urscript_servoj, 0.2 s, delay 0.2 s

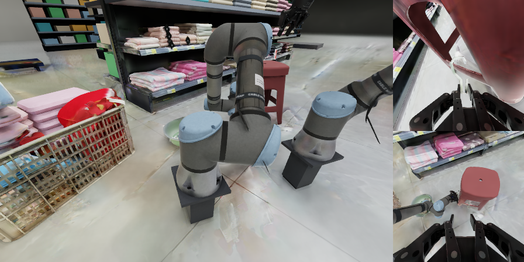R joints -73 -55 -112 -77 83 14, 377 -306 601, 45 1 -89, 2 -100 0, 47. L joints -118 -148 -95 20 86 46, 636 -259 120, 60 -41 -68, -79 -36 -49, 23. Camera -355 377 632, 80 -27 -54, -31 -95 0
servoj([-1.2671, -0.9525, -1.9580, -1.3480, 1.4488, 0.2459]) # right
rq_move(119) # right
servoj([-2.0508, -2.5881, -1.6586, 0.3505, 1.4939, 0.7976]) # left
rq_move(187) # left

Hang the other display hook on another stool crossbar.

rq_move(121) # right
servoj([-2.0407, -2.6193, -1.6563, 0.3810, 1.4867, 0.8025]) # left
rq_move(255) # left
